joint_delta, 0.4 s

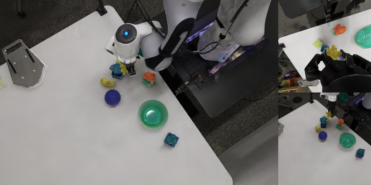R joints -26 7 7 -153 -4 160 2, 400 -137 194, 1 -1 -100, 30 96 -1, 61. Camera 548 164 1212, -11 -16 -98, -83 56 0

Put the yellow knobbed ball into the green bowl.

R629509565478472521762460
